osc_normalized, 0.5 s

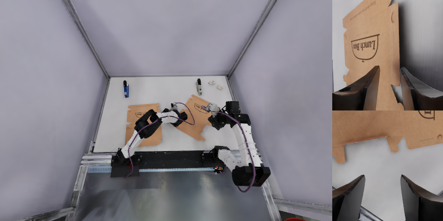R 203 -298 156, 44 26 -86, 71 -68 16, 53. L 324 79 26, 71 55 -45, 2 -65 -76, 30. Camera -140 39 951, 49 -1 -87, -3 -100 0

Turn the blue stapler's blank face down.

[0.000, 0.000, 0.000, 0.000, 0.000, 0.000, -0.17, 0.000, -0.013, 0.073, 0.000, 0.005, -0.001, 1.00]
